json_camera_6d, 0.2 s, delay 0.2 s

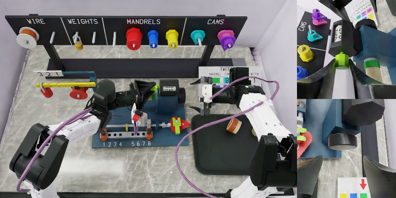R 171 -13 913, -88 -1 47, -1 -100 -3, 85. L 17 -37 866, 97 -14 18, -1 75 66, 26. Camera 951, 3 -46 -89
{"right": {"position": [0.171, -0.013, 0.913], "rotation": [-0.470, 0.030, -0.882, -0.009, -1.000, -0.029], "gripper": 0.085}, "left": {"position": [0.017, -0.037, 0.866], "rotation": [0.226, 0.648, -0.728, -0.015, 0.749, 0.662], "gripper": 0.026}}

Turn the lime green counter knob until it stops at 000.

{"right": {"position": [0.171, -0.013, 0.913], "rotation": [-0.469, 0.031, -0.883, -0.009, -0.999, -0.031], "gripper": 0.086}, "left": {"position": [0.016, -0.035, 0.867], "rotation": [0.230, 0.798, -0.557, -0.020, 0.576, 0.818], "gripper": 0.000}}
